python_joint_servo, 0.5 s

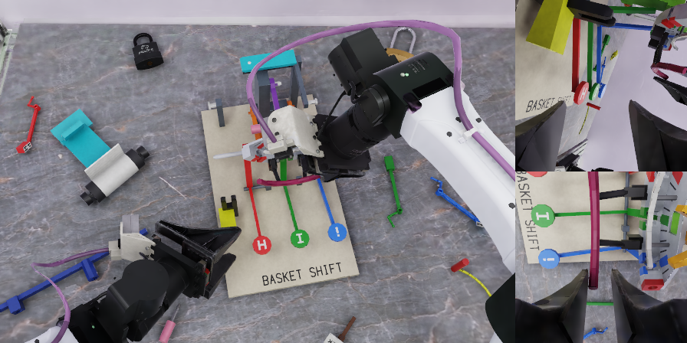R joints 26 108 101 -70 -28 -71, 331 -84 178, -4 51 -86, 98 17 6, 22. L joints -48 68 12 32 -15 -99, 232 61 112, 78 -49 -40, 37 -16 91, 60. Camera 5 6 868, 42 1 -91, 0 -100 -1
right.servo_j([0.455, 1.884, 1.759, -1.228, -0.484, -1.241])
right.gripper.move(0.022)
left.servo_j([-0.836, 1.193, 0.206, 0.566, -0.255, -1.734])
left.gripper.move(0.060)

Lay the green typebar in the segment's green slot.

right.servo_j([0.404, 1.881, 1.880, -1.358, -0.446, -1.180])
right.gripper.move(0.030)
